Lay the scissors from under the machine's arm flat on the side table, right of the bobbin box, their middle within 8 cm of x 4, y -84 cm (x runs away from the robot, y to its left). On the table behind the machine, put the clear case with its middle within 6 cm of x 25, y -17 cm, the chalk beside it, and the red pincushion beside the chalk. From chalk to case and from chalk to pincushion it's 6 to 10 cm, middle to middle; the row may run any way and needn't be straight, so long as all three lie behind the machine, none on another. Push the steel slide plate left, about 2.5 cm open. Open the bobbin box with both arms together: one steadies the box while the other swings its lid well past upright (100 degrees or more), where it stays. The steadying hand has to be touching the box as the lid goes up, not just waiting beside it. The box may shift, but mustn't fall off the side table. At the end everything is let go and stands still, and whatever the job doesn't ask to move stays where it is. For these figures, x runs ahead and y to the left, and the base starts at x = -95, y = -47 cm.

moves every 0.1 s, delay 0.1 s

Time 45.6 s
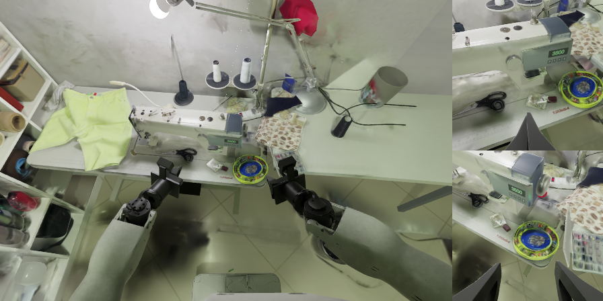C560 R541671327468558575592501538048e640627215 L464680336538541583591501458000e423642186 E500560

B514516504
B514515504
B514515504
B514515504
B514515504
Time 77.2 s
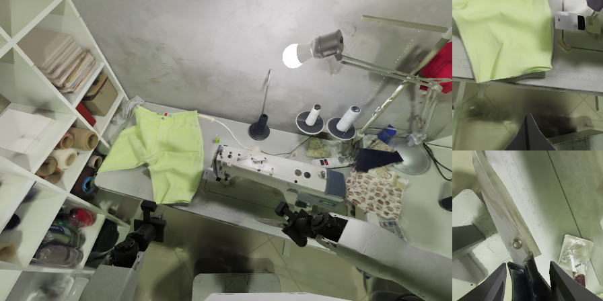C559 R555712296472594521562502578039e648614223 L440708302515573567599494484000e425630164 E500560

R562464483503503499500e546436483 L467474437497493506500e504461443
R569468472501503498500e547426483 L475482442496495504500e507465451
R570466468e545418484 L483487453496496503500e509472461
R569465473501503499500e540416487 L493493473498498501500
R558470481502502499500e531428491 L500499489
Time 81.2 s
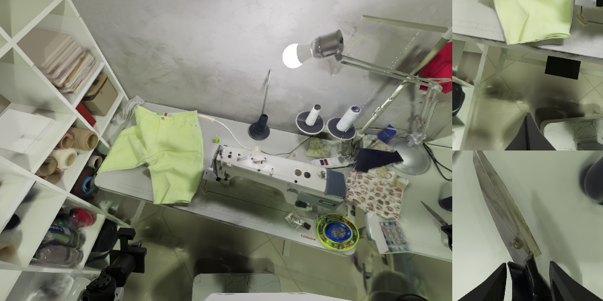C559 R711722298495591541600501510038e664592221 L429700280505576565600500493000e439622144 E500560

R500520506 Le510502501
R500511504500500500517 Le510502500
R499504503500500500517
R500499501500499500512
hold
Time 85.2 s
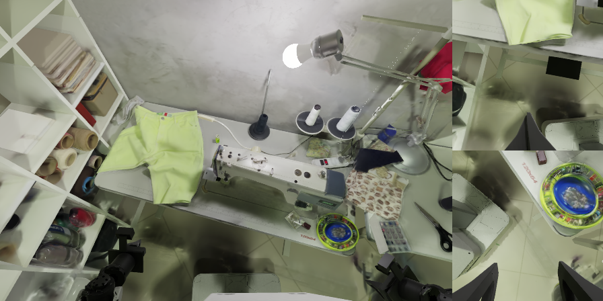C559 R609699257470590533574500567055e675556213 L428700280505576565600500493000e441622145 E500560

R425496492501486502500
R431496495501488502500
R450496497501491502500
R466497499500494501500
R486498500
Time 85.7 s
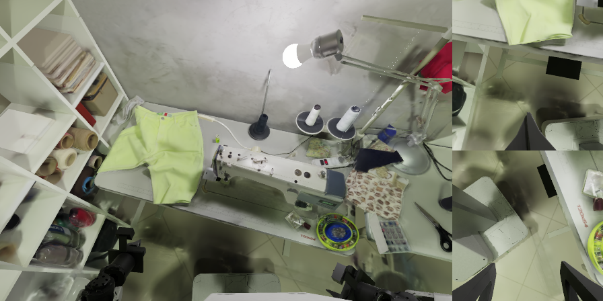C559 R579697253462588527558500582058e672572209 L428700280505576565600500493000e441622145 E500560

R496499501
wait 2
R499499499
B506501500
B511501499
B516502499
B519502498
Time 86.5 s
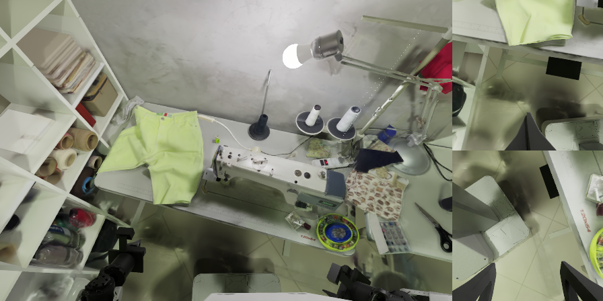C560 R577697254462589526557500582058e671573210 L428700281505576565600500493000e441622145 E500560

B520502498
B520502498
B520502498
B520502498
B520502498
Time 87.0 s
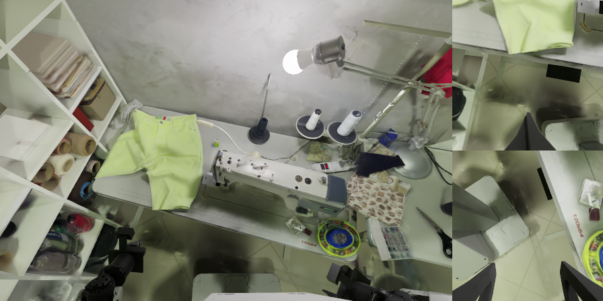C560 R578697250462589526557500582058e672573206 L429699277505576565600500493000e442622141 E500560

B520502498
B520502498
B520502498
B520502498
B521502498
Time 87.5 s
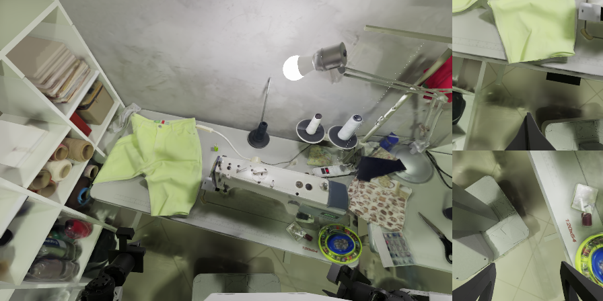C560 R580700249462589526556500583058e674576205 L431702276505576565600500493000e445624140 E500560

B521502498
B521502498
B520502498
B520502498
B520502498
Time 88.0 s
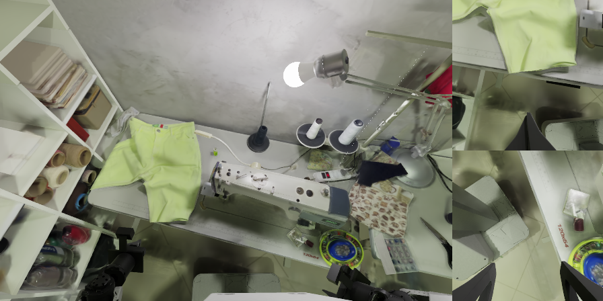C560 R568697246463589527559500581058e661574199 L420700278506576565599500490000e430622141 E500560

B520502499
B520502499
B520502498
B520502498
B521502498
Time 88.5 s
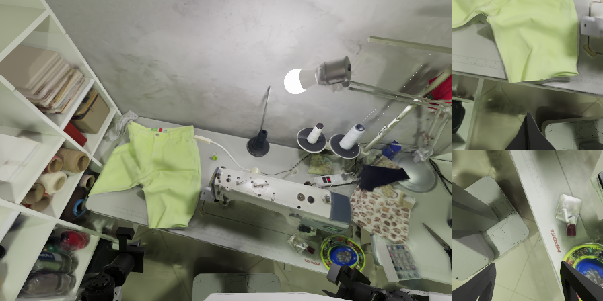C561 R576700246462589526557500582058e670577201 L428703275505576565600500492000e440625139 E500560

B521502498
B521502498
B520502498
B520502498
B520502498
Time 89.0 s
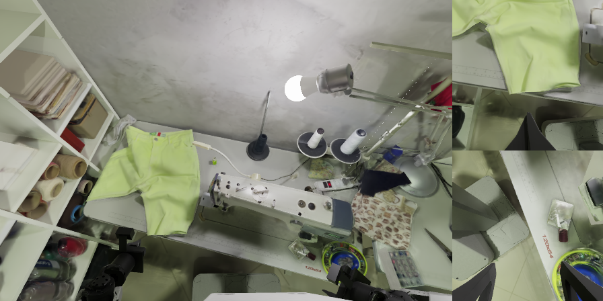C560 R579698249462589526557500582058e672574204 L430700277505576565600500492000e442623142 E500560

B520502498
B520502498
B520502498
B520502498
B521502498
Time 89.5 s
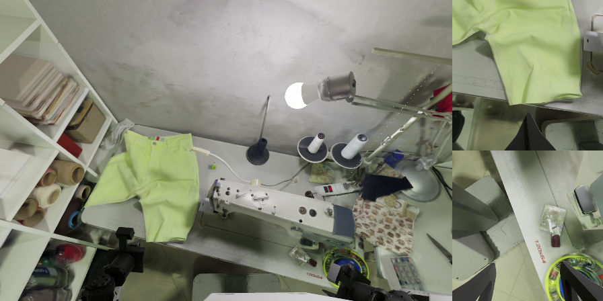C561 R579701246462589526557500582058e673577202 L430703274505576565600500492000e443626138 E500560

B521502498
B521502498
B520502498
B515502499
B510501499
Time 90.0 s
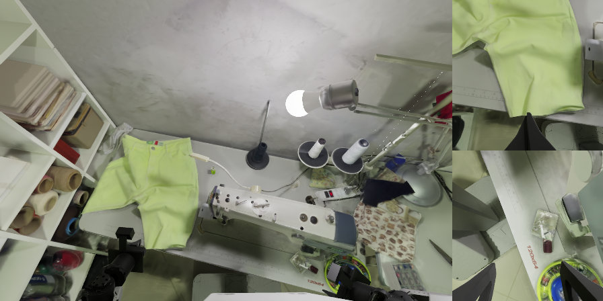C560 R580696250462589526557500582058e674572205 L431698279505576565600500492000e443621142 E500560

B506501500
hold
hold
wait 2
R501505500501501501500
R502511500
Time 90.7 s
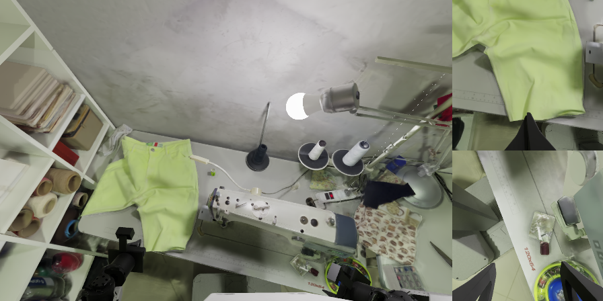C559 R578698251462589526557500582058e671575207 L429700279505576565600500492000e442623144 E500560

R505527499502503503500
R508539497503505504500
R510553494503506505507
R510560492503506506507
R507559497506507507506
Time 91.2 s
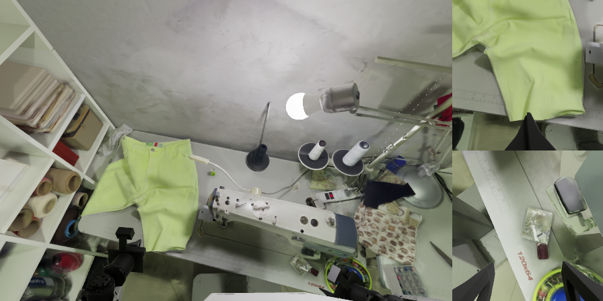C559 R582715252458584534562499578062e667585203 L429700279505576565600500492000e442623144 E500560

R503554501507508507500
R494537507509509507500
R488523512510509508500
R487511511509507507500
R490506511507506504500
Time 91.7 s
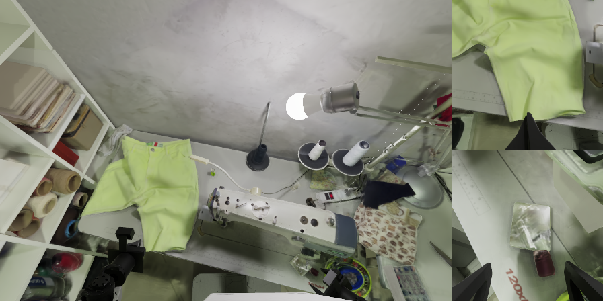C559 R581735255454573551572497569065e658602198 L429700279505576565600500492000e442623144 E500560

R496502506503503502500
hold
R502499500
R503499500
R503499501
R502500500
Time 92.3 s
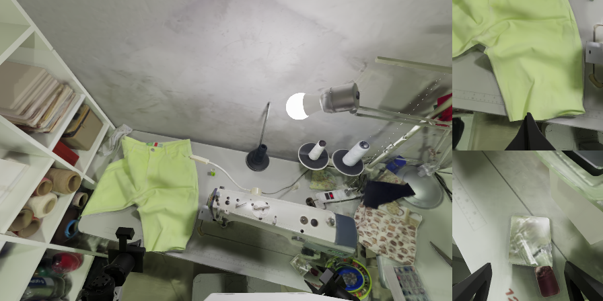C559 R579736257454569556575496566065e655607196 L429700279505576565600500492000e442623144 E500560

hold
hold
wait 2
R496504504
R492510509
R487516516501499500500
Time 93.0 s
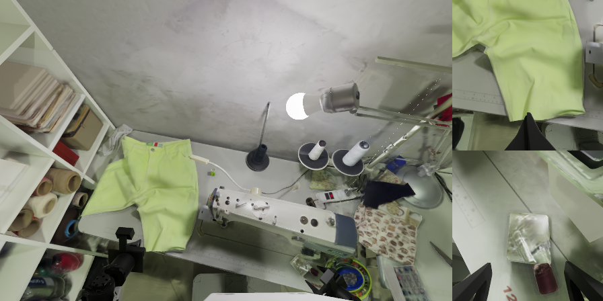C559 R580737257454570555575496566065e654607196 L429700279505576565600500492000e442623144 E500560

R480518520
R482516519
R487513513
R493507507500500500495
R496502504500500500495
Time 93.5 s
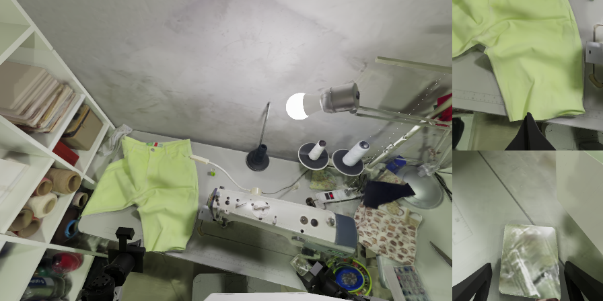C559 R575745263454569556575496566065e648615198 L429700279505576565600500492000e442623144 E500560

R498499503500500500492
R499499502500500499492
R498499502500500499492
R498499502500500500492
R499499502500500500492
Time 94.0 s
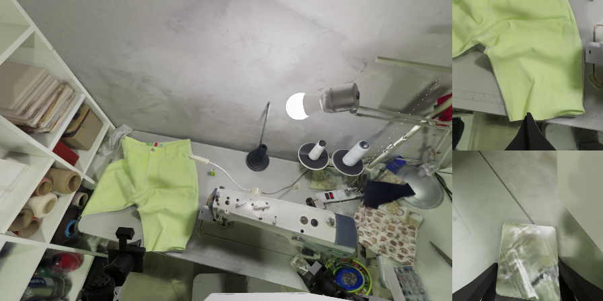C559 R575745263454569555575496567053e647616198 L429700279505576565600500492000e442623144 E500560

R499499501500500500495
R499499500500500500495
R501493498500500500506
R503488495
R510479488
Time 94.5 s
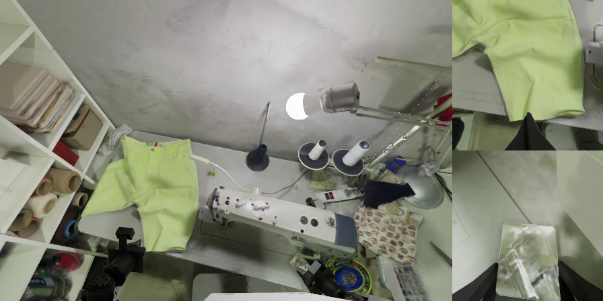C559 R574744264454569556574496567053e648615198 L429700279505576565600500492000e442623144 E500560

R521476479
R523480478
R518485482
R509492491
R501495496
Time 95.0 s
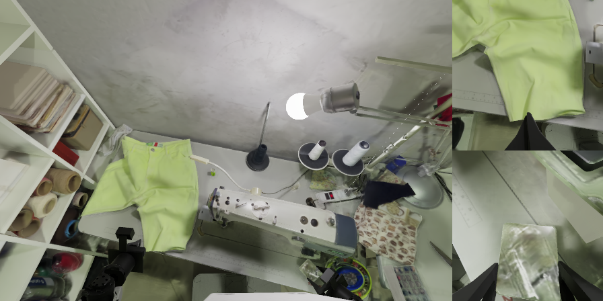C559 R580736258454570555574495567053e655606197 L429700279505576565600500492000e442623144 E500560

R500498498
R501498498
R501499498
R500499498
hold
hold
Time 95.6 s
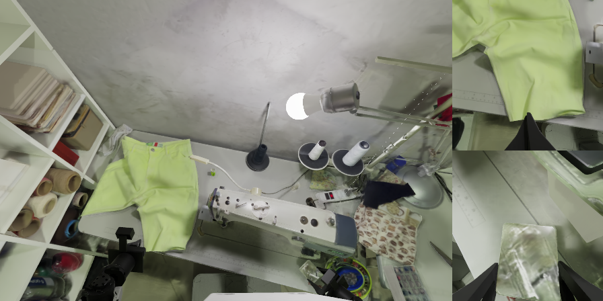C559 R580735257454569555574496567053e656605197 L429700279505576565600500492000e442623144 E500560

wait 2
R497493497500498499500
R494487493499496498500
R487473484497492496500
R484462476495488494500
R480447478495486493500
R482439486495486491500
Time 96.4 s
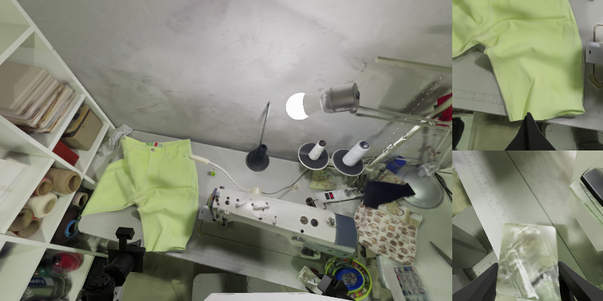C559 R573724250452574546566495575053e661597198 L429700279505576565600500492000e442623144 E500560

R488433505498489492500
R493432520500492493500
R500436536501495493500
R502439544501496493500
R501445550501494495500
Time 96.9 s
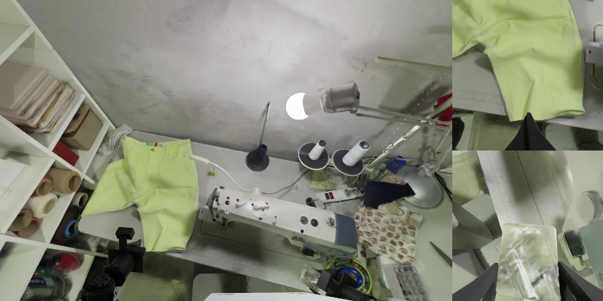C559 R567694254456582536553492584053e670580205 L429700279505576565600500492000e442623144 E500560

R500449553500493496500
R499455560499492496500
R499460564499491497500
R496464568499490498500
R494467571498490498500
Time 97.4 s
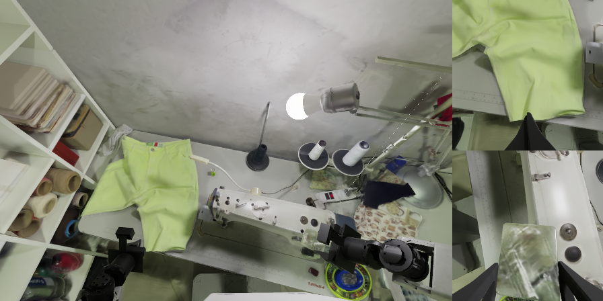C559 R566672279456586526540492591053e672574215 L429700279505576565600500492000e442623144 E500560

R493474575497489498500
R491476581496488498500e480543541
R488488585496489497500e471552551
R485498590495490495500e463556563
R481515586495492494500e457557566
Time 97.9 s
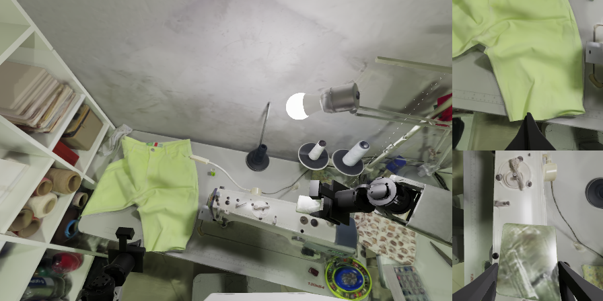C559 R564666303456588515526497597053e667586226 L429700279505576565600500492000e442623144 E500560

R477530580494493493500e451556568
R474544571495495492500e448554564
R472554562496497492500e447550559
R472562550496499491500e447545552
R473567541496500491500e447541545
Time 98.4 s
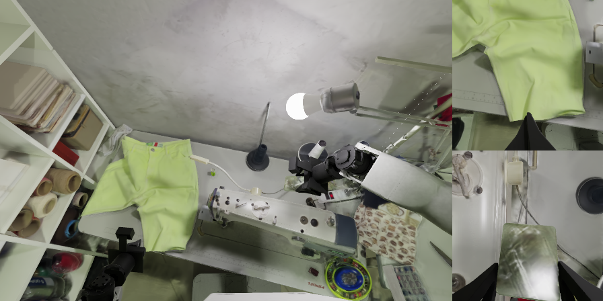C559 R559679324463592507520500598053e653603243 L429700279505576565600500492000e442623144 E500560

R476568535497500491500e448537540
R479566530497500491500e449532535
R484566528498500491500e450528532
R487564526498500490500e450525530
R496563525499499489500
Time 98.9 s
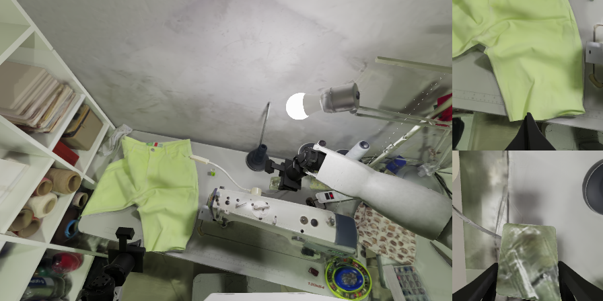C559 R553710335476597502520502598053e634617257 L429700279505576565600500492000e442623144 E500560

R503561525500498488500
R506549521500499490500
R505537517500499493500
R501526512500499497500
R503521511
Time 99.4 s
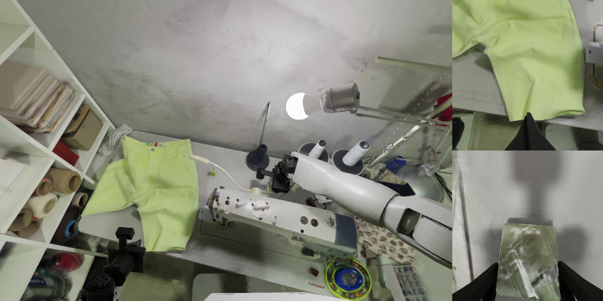C559 R555736342492600500518501598053e615625266 L429700279505576565600500492000e442623144 E500560

R505516505
R507512503
R508511500
R509510499
R506506498500500499515
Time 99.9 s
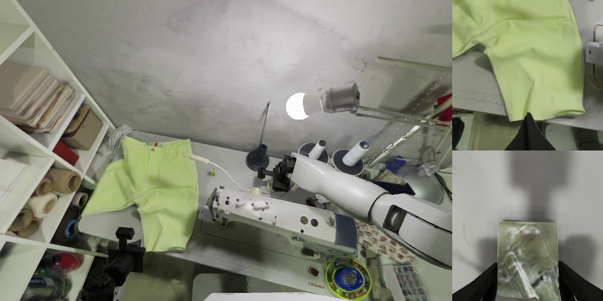C559 R558743346492600502518500598053e609627268 L429700279505576565600500492000e442623144 E500560

R503503498500500499515
R502502498500500499511
hold
hold
hold
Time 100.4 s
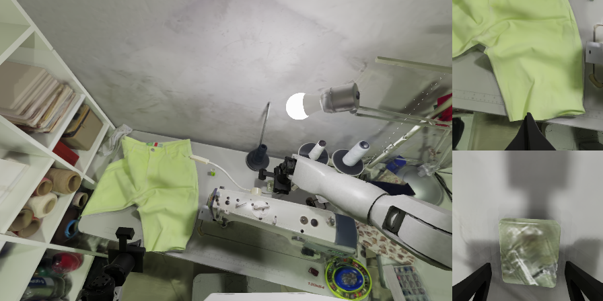C559 R559744345492600502518500598066e609627267 L429700279505576565600500492000e442623144 E500560

hold
hold
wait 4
R500492500
R500485501
R498469499
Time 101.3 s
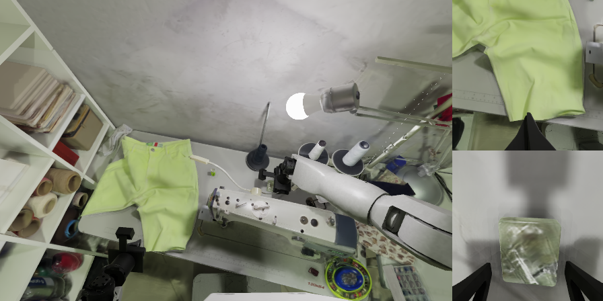C559 R558743345493600502518500598066e610627267 L429700279505576565600500492000e442623144 E500560

R501457498500499500500
R500449495500497500495
R499446496501497500495
R495444494501496500492
R494445492500496500494
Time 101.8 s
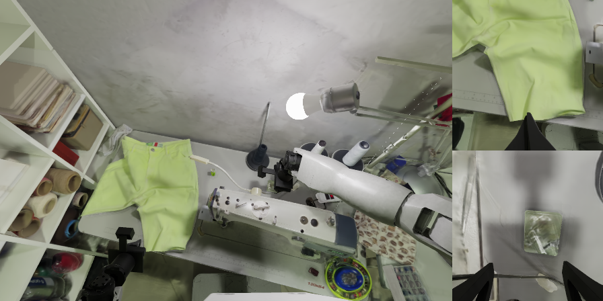C559 R555724340492600501514500599061e623620266 L429700279505576565600500492000e442623144 E500560

R496446489500496501492
R498445490500497503495
R504444486500499505495
R509445483499501507500
R518444478498503511500
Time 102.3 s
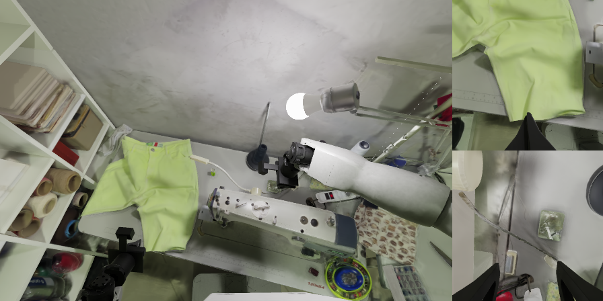C559 R551698333487599499509502600050e636611263 L429700279505576565600500492000e442623144 E500560

R525446472498505514500
R531455460499508514500e551467451
R533462451499509513500e551463443
R529470442501511511500e547462438
R527473439503512509500e545458436
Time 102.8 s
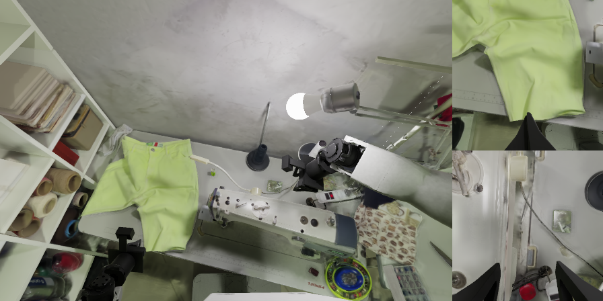C559 R559677321467594501518505598050e654599248 L429700279505576565600500492000e442623144 E500560

R524482433505513505500e540456437
R521488428505514503500e535453441
R516494425506515500500e529454446
R513496424508515498500e525455451
R512500423508517496500e521457456
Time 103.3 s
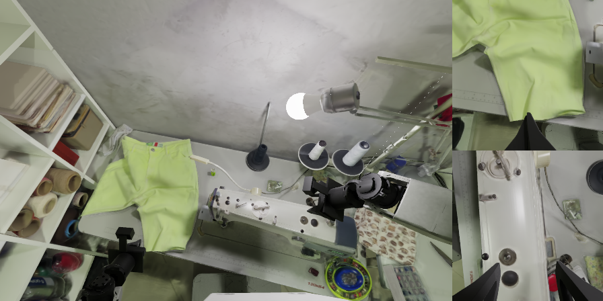C559 R566672302463591516534498594050e666586228 L429700279505576565600500492000e442623144 E500560

R512504422508518496500e517461460
R512512420507521497500e513467463
R512520420507523499500e509475466
R513533419506527502500e504487466
R514544420505530504500e500499466
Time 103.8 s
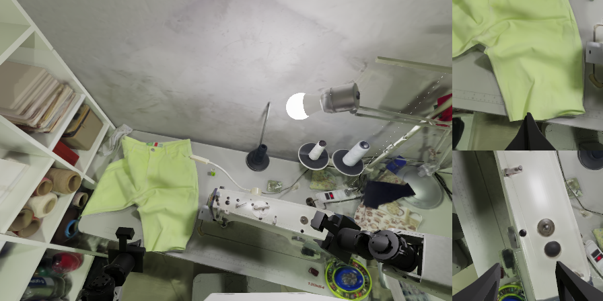C559 R569675281470589534554487583050e671578216 L429700279505576565600500492000e442623144 E500560

R516559426504533509500e494513465
R517571430502535512500e489525464
R518582440502537515500e483538463
R516587446501538516500e477546463
R514583456501536515500e472550463
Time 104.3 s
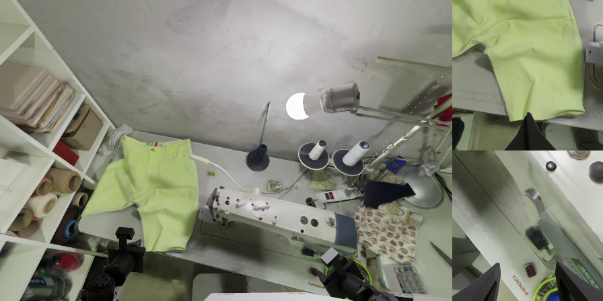C559 R574697261474582551583492554050e668584205 L429700279505576565600500492000e442623144 E500560

R511573469502533512500e468550465
R508559482504532508500e466548468
R506550490505532505500e463546470
R504541496505531502500e460544472
R503535500505530499500e457543472
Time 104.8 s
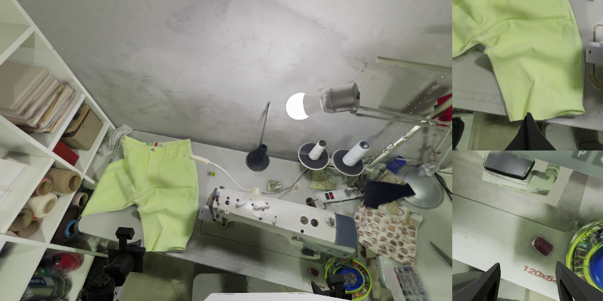C559 R581725251494576564600503506050e654604191 L429700279505576565600500492000e442623144 E500560

R503530502505529498500e455540473
R502528503505528498500e453537475
R500521501503521498500e461528479
R498515499502515499500e469519482
R497506498501507500500
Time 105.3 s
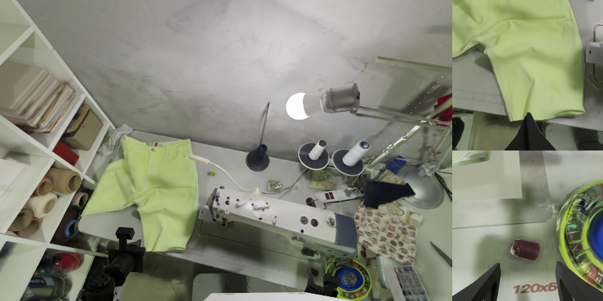C559 R584738253524571566594500466050e637620181 L429700279505576565600500492000e442623144 E500560

R499501498
R503499500
R503498502
R503498502
R503499502
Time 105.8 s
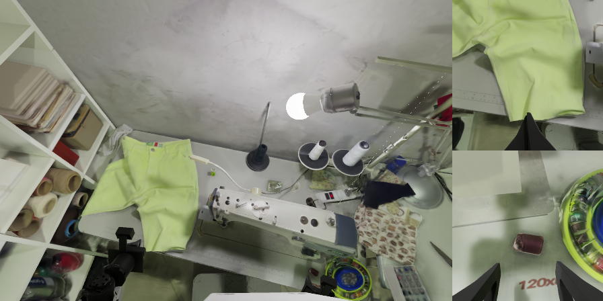C559 R583739252526571566593501462050e633622178 L429700279505576565600500492000e442623144 E500560

R502499501
hold
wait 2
R501503506
R503507510500502500500
R504511512
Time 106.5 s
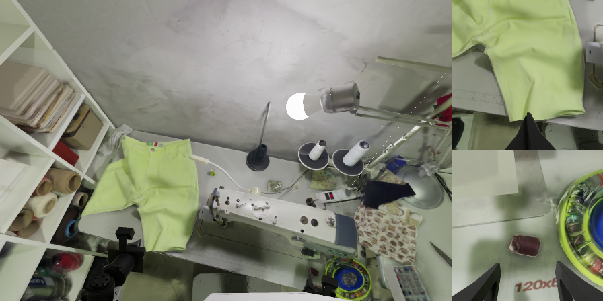C559 R585740252527571565592500462050e633623178 L429700279505576565600500492000e442623144 E500560

R501512516500502501500e482510494
R497511513e480510490
R496511505
R492510492498499501495
R495505493498500501495
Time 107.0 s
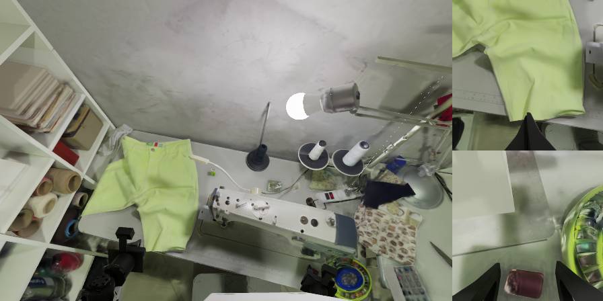C559 R587744260529569566591501460049e628626178 L429700279505576565600500492000e442623144 E500560

R497501498499500501492
R497500499500500500492
R497500499500500500492
R496500499500500501492
R497500499500500501492
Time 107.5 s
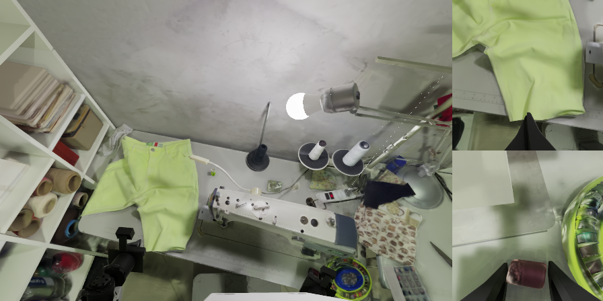C559 R587745259528570565591501460035e628627178 L429700279505576565600500492000e442623144 E500560

R499500499500500500492
R499500499499500500495
R499500499500500500495
R498491495500500500506
R496483491
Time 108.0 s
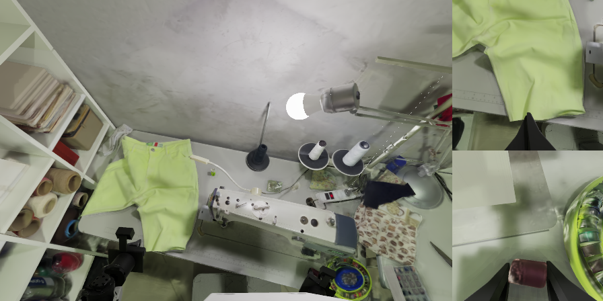C559 R586745259528570565591501459032e627626177 L429700279505576565600500492000e442623144 E500560

R494478486e502487479
R496479482e499487474
R498489483
R494497488
R498499499
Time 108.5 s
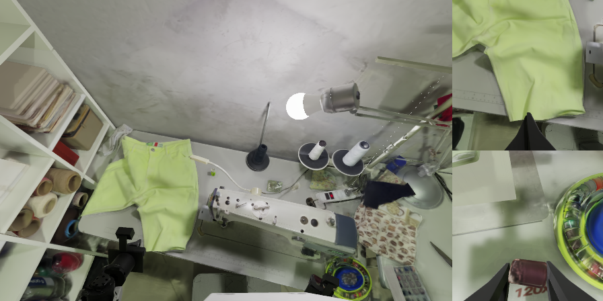C559 R584738252528571565591501460032e628622170 L429700279505576565600500492000e442623144 E500560

R502498505
R502498505
R501497504
R501498503
R501498502
